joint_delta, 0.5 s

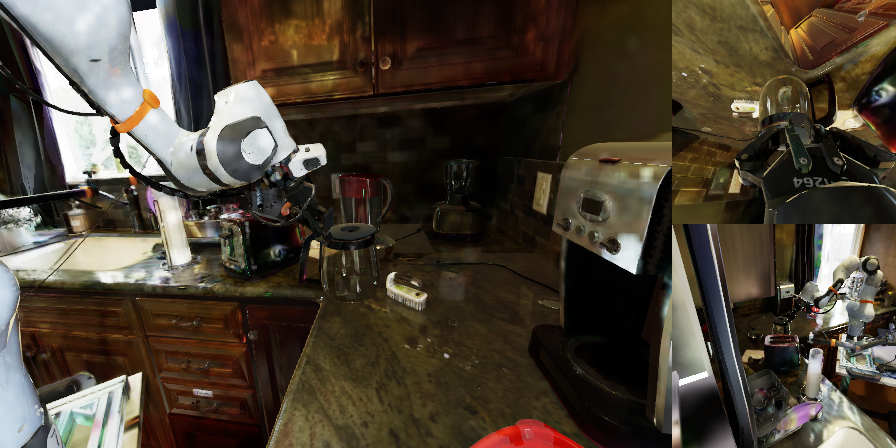R joints 36 -16 -25 -151 -22 166 16, 516 129 537, 47 12 -87, -24 97 1, 26. Camera 229 -405 733, 50 82 -27, 84 -53 -6

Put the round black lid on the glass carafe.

R501493498493502500493474
